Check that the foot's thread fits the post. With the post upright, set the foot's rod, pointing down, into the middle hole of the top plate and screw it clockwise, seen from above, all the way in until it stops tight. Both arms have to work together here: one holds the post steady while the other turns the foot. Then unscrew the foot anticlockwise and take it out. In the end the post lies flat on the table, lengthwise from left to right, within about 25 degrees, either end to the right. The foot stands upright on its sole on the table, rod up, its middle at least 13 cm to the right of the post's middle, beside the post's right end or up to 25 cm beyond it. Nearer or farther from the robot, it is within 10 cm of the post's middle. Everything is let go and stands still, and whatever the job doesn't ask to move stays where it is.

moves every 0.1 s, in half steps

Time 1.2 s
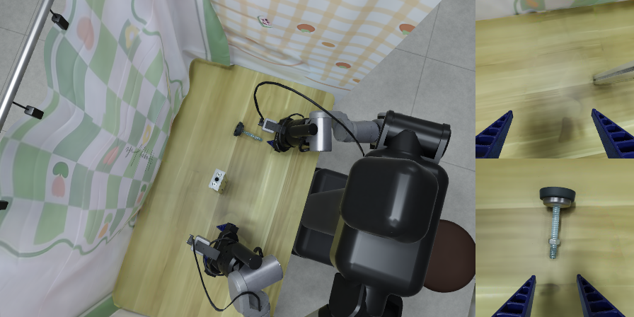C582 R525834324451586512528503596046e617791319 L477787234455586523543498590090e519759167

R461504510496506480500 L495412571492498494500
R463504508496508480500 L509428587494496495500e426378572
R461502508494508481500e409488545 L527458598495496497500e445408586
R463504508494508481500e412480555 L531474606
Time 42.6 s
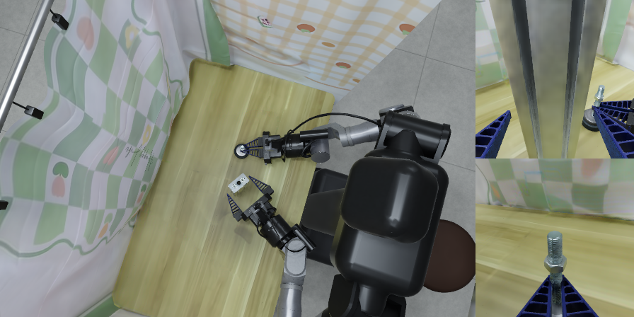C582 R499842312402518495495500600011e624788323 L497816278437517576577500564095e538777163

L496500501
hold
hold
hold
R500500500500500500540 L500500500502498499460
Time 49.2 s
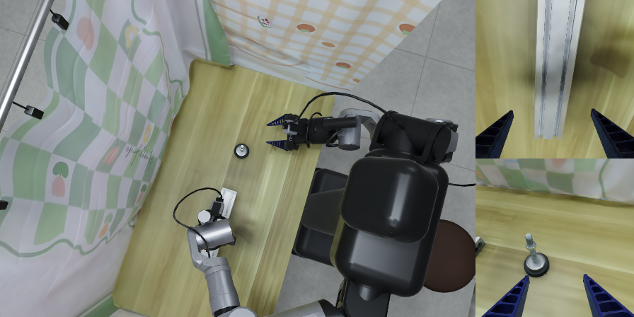C582 R522820323412547504504500600060e649777310 L477830233499600497598500479089e502728186

L504502501
hold
hold
hold
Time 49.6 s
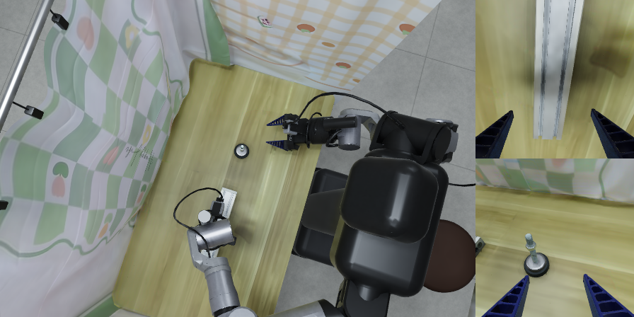C582 R522820323412547504504500600060e649777310 L477830233499600497598500479089e502728186

hold
hold
hold
hold
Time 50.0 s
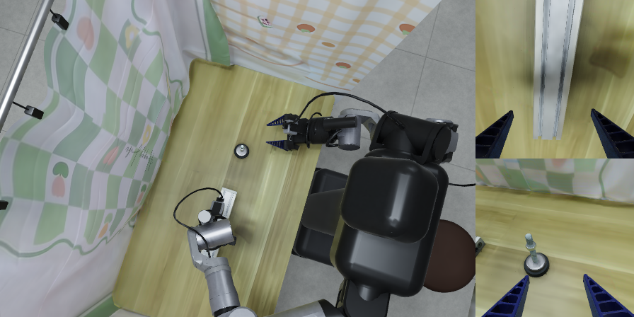C582 R522820323412547504504500600060e649777310 L478830233500600497598500479089e502728186

hold
hold
hold
hold
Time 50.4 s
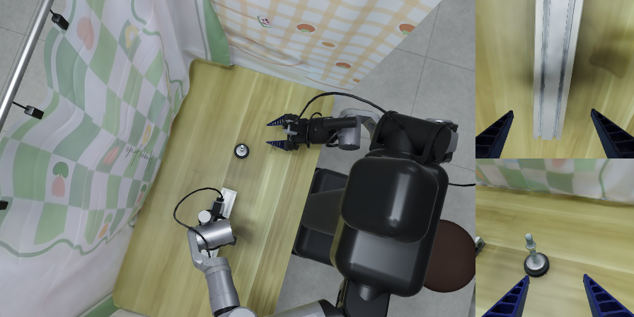C582 R522820323412547504504500600060e649777310 L478830233500600497598500479089e502728186

done
